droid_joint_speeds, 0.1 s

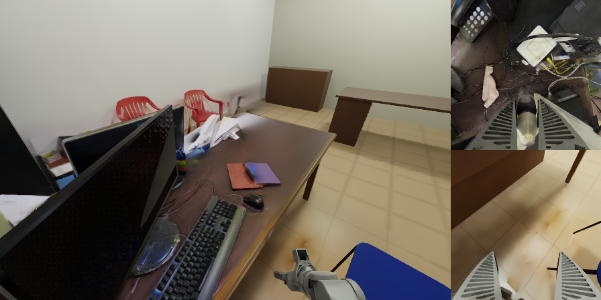R joints -67 -1 0 -102 0 -54 -1, 448 -245 -173, 52 -3 -85, -1 -100 3, 119. L joints -90 11 -102 -106 30 -17 56, 198 669 306, 8 8 -99, -53 84 3, 41. Base. Camera 46 27 670, 86 0 -50, 0 -100 0

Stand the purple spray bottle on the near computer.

[0.00, 0.00, 0.00, 0.00, 0.00, 0.00, 0.00, 0.01, -0.32, 0.21, 1.04, -0.99, 0.18, 0.71, -0.01, 0.71, 0.000, 0.000, 0.00]
